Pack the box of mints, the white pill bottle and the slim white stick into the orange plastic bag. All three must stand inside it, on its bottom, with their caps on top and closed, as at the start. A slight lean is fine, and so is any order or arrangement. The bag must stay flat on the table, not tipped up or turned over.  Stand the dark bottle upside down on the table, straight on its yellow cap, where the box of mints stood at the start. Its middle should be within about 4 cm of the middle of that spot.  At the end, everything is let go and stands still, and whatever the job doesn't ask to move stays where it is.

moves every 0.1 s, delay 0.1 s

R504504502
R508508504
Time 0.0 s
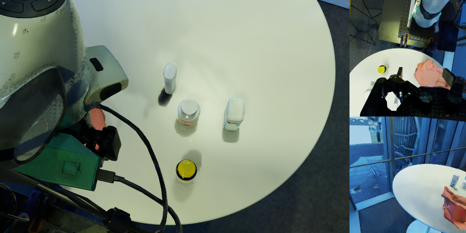C575 R458662274491597476402496521088e411588185

R526525514502499499500
R543540523504498499500
R565556533505496498500
R580565539505495498500
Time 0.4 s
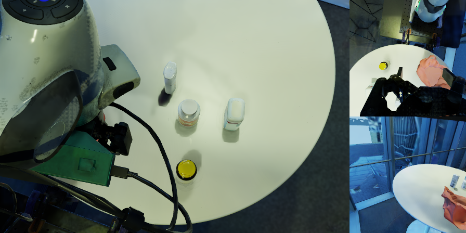C575 R464668278492598480402496520088e413587189

R589569543505494498500
R593570546505494497500
R596568549505494497500
R597566552505494497500
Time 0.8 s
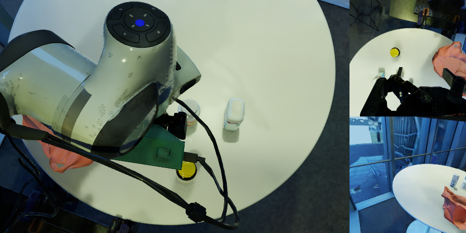C575 R487688289496599488401498516088e422585206

R595566554505494498500
R596567554506494498500
R590568551505494499500
R584568548505495499500
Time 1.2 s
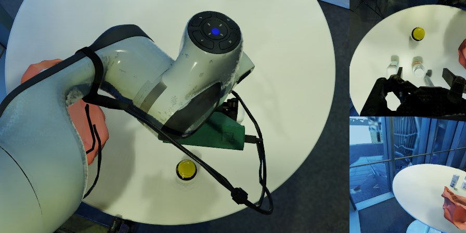C575 R513706302499600495401499511088e435590230

R569559541504495499500
R556551536504496499500
R538534528503497499500
R525520521503498500500
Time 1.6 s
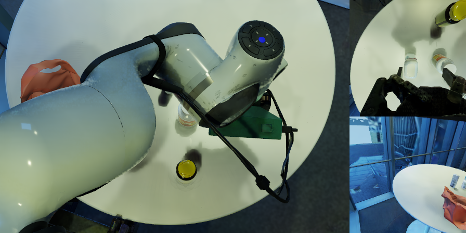C575 R531724311500600498400500508088e448601247

R515508515503498500500
R510501512503498500500
R507499509
R506499508
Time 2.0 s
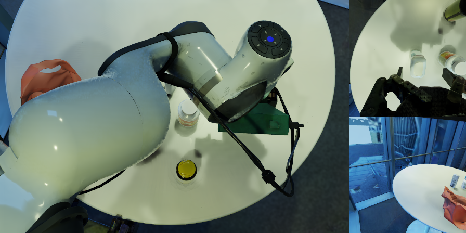C575 R535728314500600498400501507088e451605251

R505500507
R505500506
R504501505
R504501504
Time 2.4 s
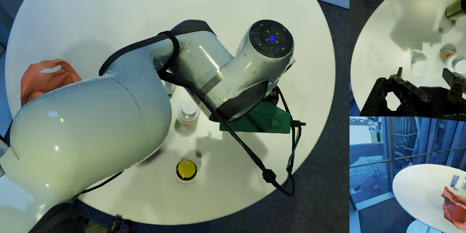C575 R535727315500600500400500506088e452605251

R502502502
R501501502
hold
hold
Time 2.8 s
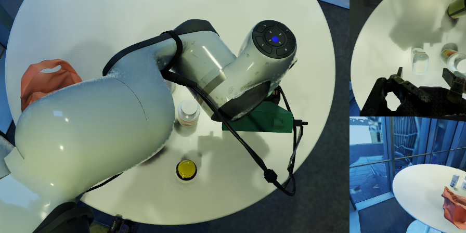C575 R536728316500600500400500506088e452606251

hold
hold
hold
R500502500500501500484
R501505500500502499484
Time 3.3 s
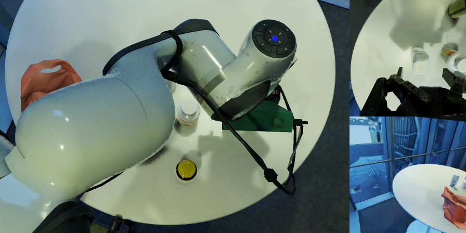C575 R536728316500600500400500506087e453606252

R501515500500504499487
R501525500500506499500
R500532499500507500500
R499535499499507500500
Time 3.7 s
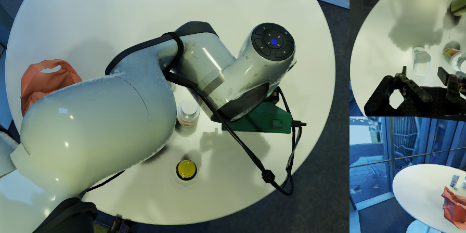C575 R537731316501600501400501508072e453608253

R498530498499505500500
R498524499499504500500
R498514499499504500500
R498508499500504500500
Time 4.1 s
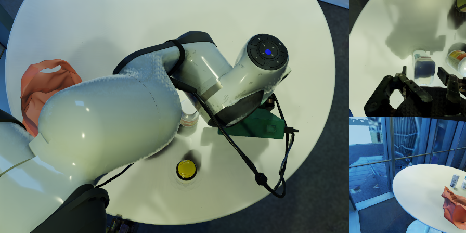C575 R536741316500600500401500510072e455611256

R499502500500503500500
hold
hold
hold
R499500500500503500460
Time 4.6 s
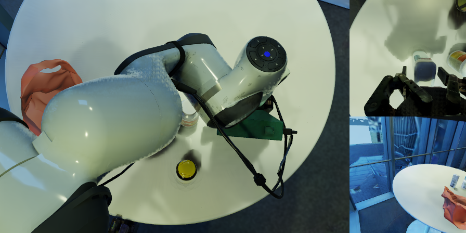C575 R536742316500600500401500511072e456612256

R499500500500502500460
R499499500500502500460
R500499500500501500460
R500499499500500500460
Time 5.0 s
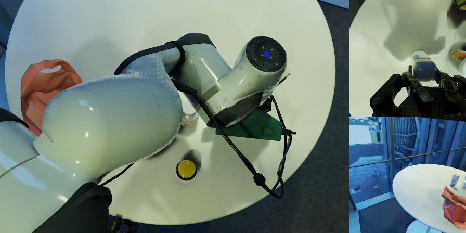C575 R536742316500600500401500513046e456612256

R500499499500500500460
R500495499500500500460
R500490499499500500460
R499470499
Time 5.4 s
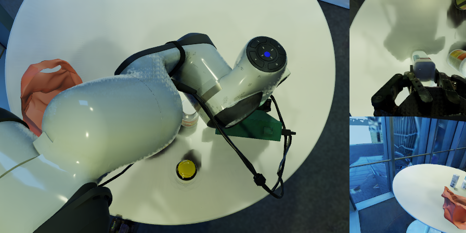C575 R536742316500600500401500514042e456612256

R498450499
R486429496499501500490
R475415493499503500490
R450417489498508501490
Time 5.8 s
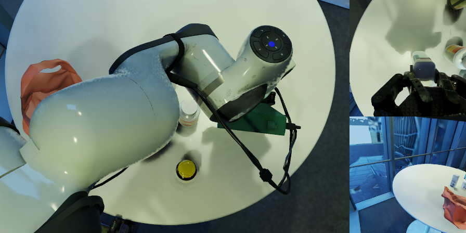C575 R536731318501600502401500515042e453608253

R428427485498512501490
R407451482497515501490
R396472479497516501490
R392488476497517501490
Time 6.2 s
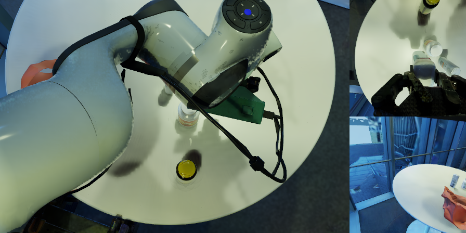C575 R520710319501600502404501527042e441596242

R393496475498518501490
R396498476499518500490
R398498478500518500490
R399497479501518499490
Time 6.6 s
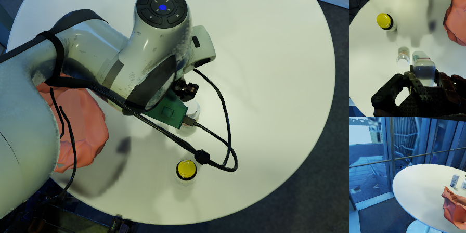C575 R490709317499600499410500544042e430588230

R400496480501518499490
R402496480501518499490
R405497480501518499490
R414499481501516499490
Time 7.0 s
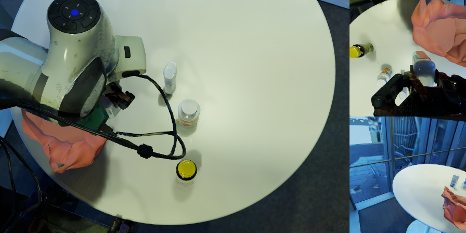C575 R456709314499600499422500562042e422585218

R423500482501515499490
R440507484501512500490
R453514487500510500490
R470515489500506501490
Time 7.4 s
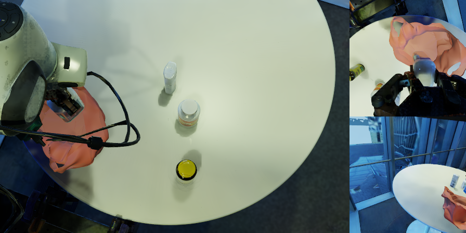C575 R436710312501600500431501572042e417584212

R482514491500504501490
R490509493
R494506495
R494504495
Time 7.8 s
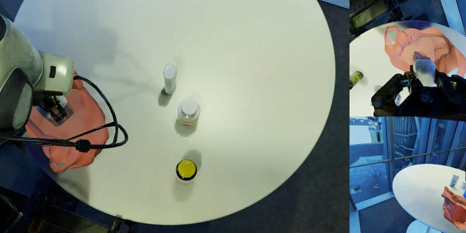C575 R433712311501600500433501574042e417584211

R494503496
R494503496
R494503496
R495503496
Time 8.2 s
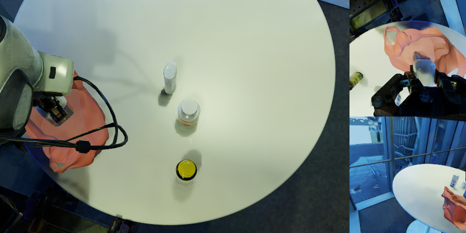C575 R433713311501600500433501574042e417584211

R497502497
R499500498
hold
R501499500
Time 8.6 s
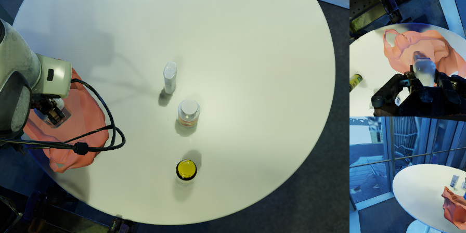C575 R431713310500600500433501574042e417584211

R501499500
hold
hold
hold
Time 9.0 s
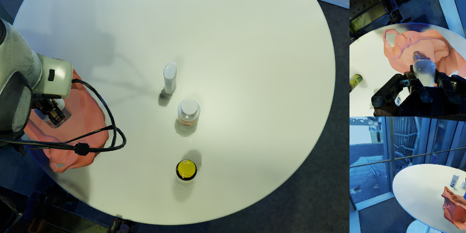C575 R432713310500600500433500575042e417584211

R501501501
R501504502
R502516502501500500490
R502527503
R503540502
R503549501
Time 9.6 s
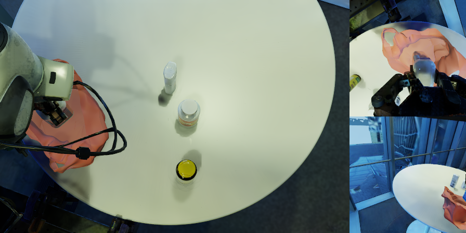C575 R432716310500600502434499575042e417584213

R504553501
R505553500
R506548500
R507543499
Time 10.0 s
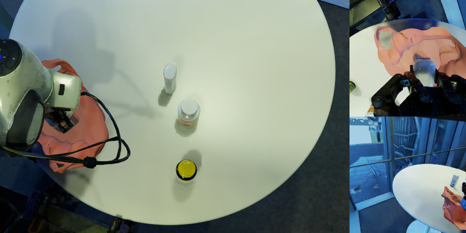C575 R433729310501600502435499576042e418586223

R506534499
R504528499
R503519500
R502513500498498501490
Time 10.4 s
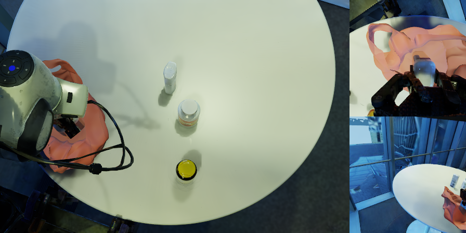C575 R434738309501600501435499576042e420588231

R502509500
R502506501
R502505502
R502505502
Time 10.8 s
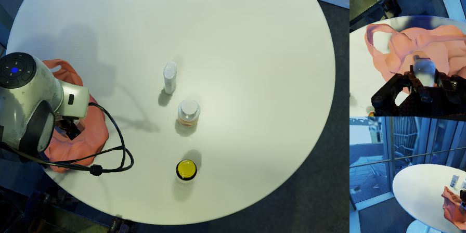C575 R434739308500600501435500576042e420588233

R502505502
R502505502
R502504503499498500515
R502502502499499500515
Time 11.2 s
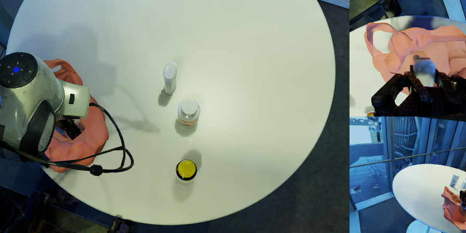C575 R434740308500600500434500575042e420588234

R502501501500500500515
R501500500500500500509
hold
R499500498
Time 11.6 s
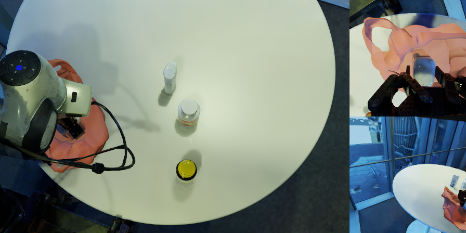C575 R435741309500600500434500575057e420589235

R498500498
R498500498
R498500498
R498500498
R498500498
R499500498
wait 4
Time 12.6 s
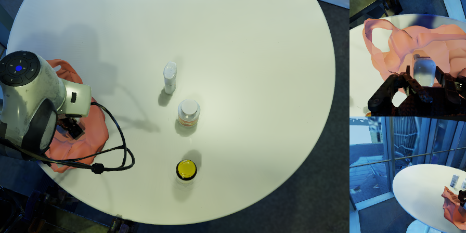C575 R434741309500600500433500575057e420589234

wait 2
R499494499
R499490497499500500500
R499471497
R500454497
R510444500500499500530
R521442502500498499530
R544457504500495499527
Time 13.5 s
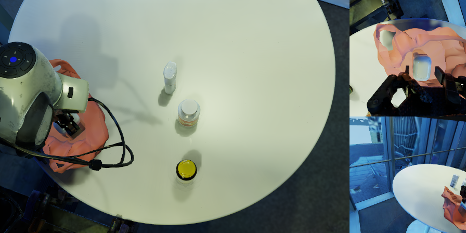C575 R435732309499600499433500574065e420586227

R563473505500492499518
R581487508500489499508
R591496511499488499500
R596501514499487499500
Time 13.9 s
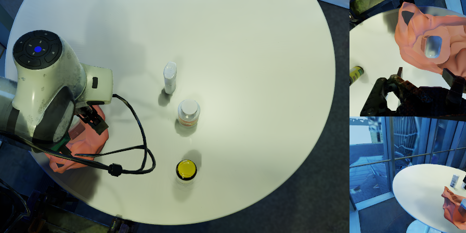C575 R451722310500600501429499570088e421585221

R598504517498486499500
R597506518497486500500
R595506519497486500500
R586507519498487500500
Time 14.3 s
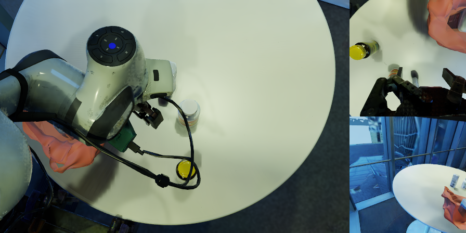C575 R479721311501600502420500561088e428588228

R578508519498488501500
R561511517498491501500
R548513516498493501500
R532512513498495501500
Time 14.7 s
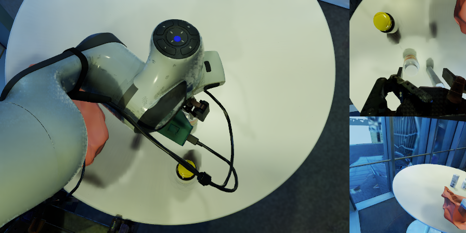C575 R503722314501600501414500552088e436592238

R520510511499496501500
R512506509
R507503507
R506501506
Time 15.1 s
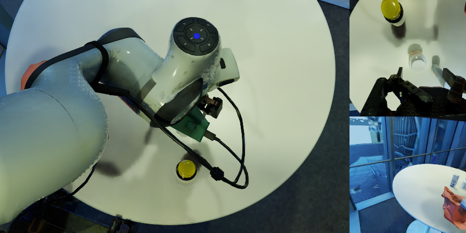C575 R506725316500600500413500550088e439595242

R505500505
R505500504
R505500504
R504500503
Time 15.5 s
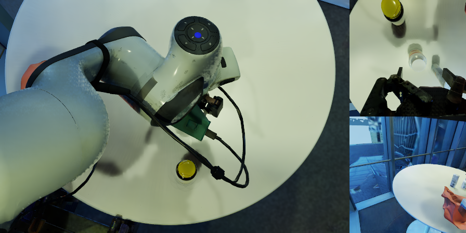C575 R507725316500600501413500549088e440595243

R504501502
R502501501
hold
hold
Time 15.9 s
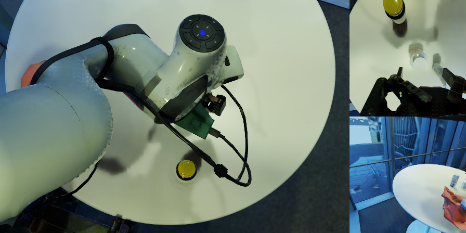C575 R508725317500600500413500549088e440596243

R498499501
hold
hold
hold
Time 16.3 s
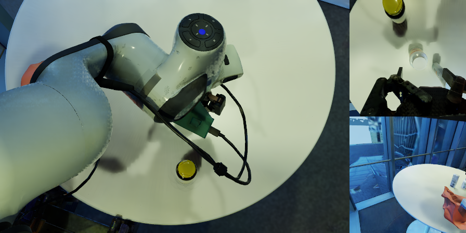C575 R508725317500600500413500548088e440596244

hold
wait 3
R500503500500500499482
R501507502501500499482
R501517502500500499485
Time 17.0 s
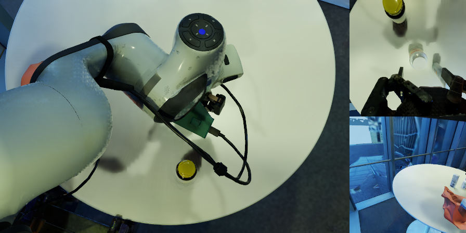C575 R508725317500600500413500548074e440596244

R502528502
R502533502
R502534502
R501526503
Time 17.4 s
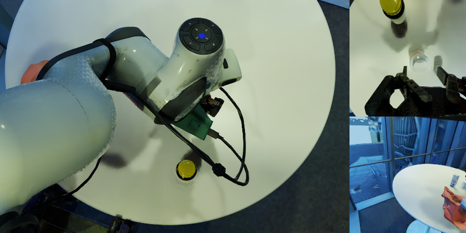C575 R508730317499600499413500549069e441598246

R500518503
R500510504
R500505504
R500503504
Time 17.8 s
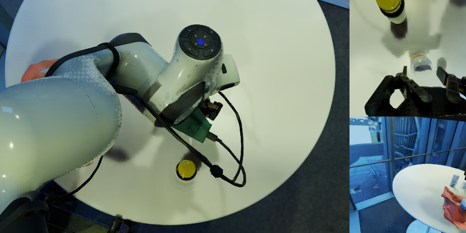C575 R508735316500600498413501549069e442600249

R500503504
R500503504502499499460
R500503504502499499460
R499503503502499500460
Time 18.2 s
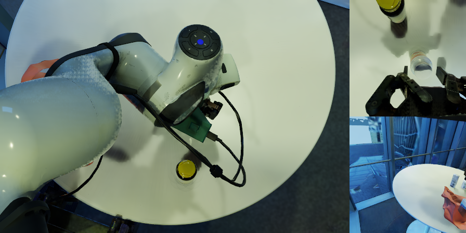C575 R508735317500600499413501549061e442600249

R499503501501500500460
R500503499501500500460
R500502498500500500461
R496498498500499500461
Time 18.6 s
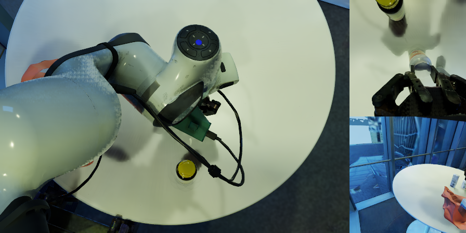C575 R508736318500600500413500549040e442600249

R492493498500498500461
R475475499500494500490
R459456500500490500490
R436433500499485500490
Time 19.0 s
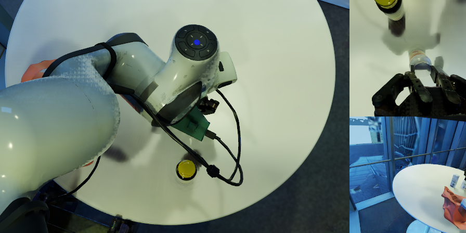C575 R506735319500600501411500546040e441598247

R418415498499481500490
R406408494499478500490
R402409490499478499490
R403427487498478499490
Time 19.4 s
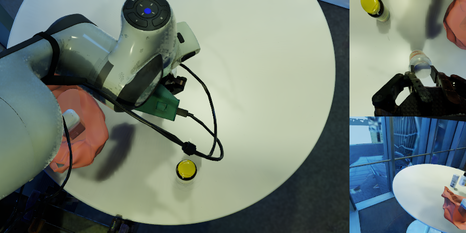C575 R484715323499600502404499528040e431590235

R405445486498478498490
R410468486498478498490
R413483488497478498490
R424493488497480498490
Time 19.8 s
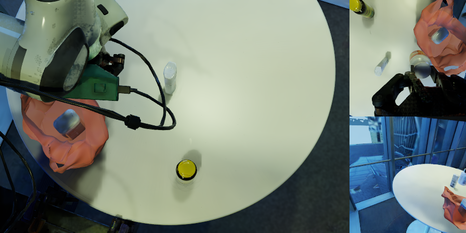C575 R454700324499600502400499505040e421585220

R433498490497482498490
R450504491498486498490
R463508492499489499490
R480507494499493499490
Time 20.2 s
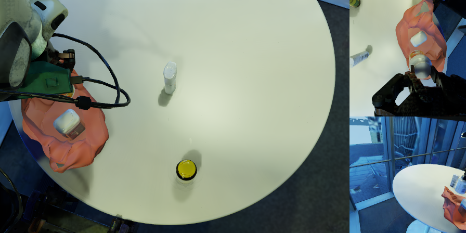C575 R433701323499600500401499487040e417585216

R490505495500496499490
R497501497
R499499499
R500497499
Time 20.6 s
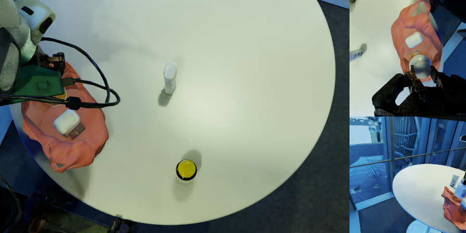C575 R429704322500600500402500482040e416585216

R500496499
R500496499
R500496499
R500496499
R500496499
R501496499
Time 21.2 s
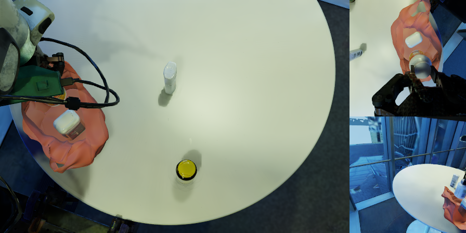C575 R429704322500600500402500482040e416585216

R502497499
R502498499
R502499498
R501500498
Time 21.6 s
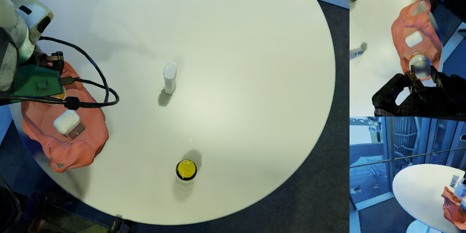C575 R429703323500600501402500481040e416584216

R500500498
R500500498
R499500498
hold
hold
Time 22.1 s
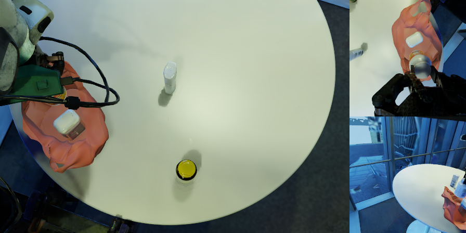C575 R429703322500600500402500481040e416584216

hold
hold
hold
R500502501
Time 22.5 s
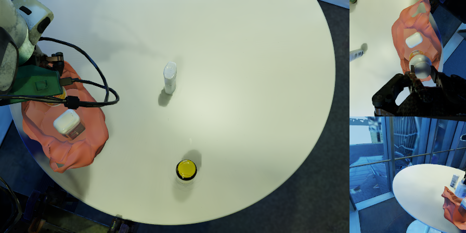C575 R429703322500600500402500482040e417584216

R500505502
R500515503501499500490
R500526504
R501539505
R501548506
R501553507
R501554509
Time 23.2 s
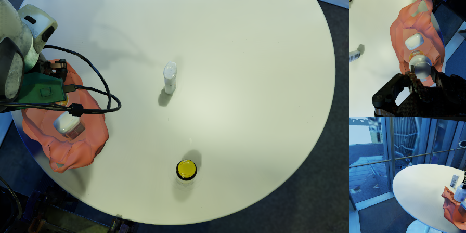C575 R429713321500600500402500482040e417585221

R501552510
R502550512
R502544511
R502540510
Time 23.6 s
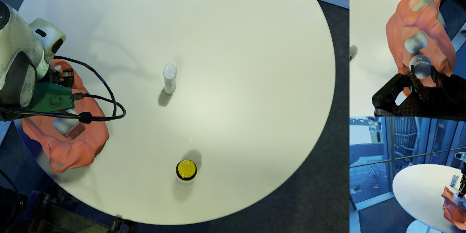C575 R429724322500600500402500481040e418587229

R501532509
R501526508
R501518507501500500490
R501513507
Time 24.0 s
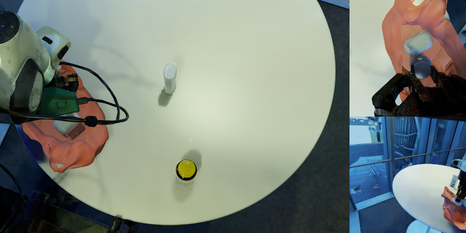C575 R429732322500600499402500481040e419589236

R501509507
R501507508
R501506508
R501506508
R501506508
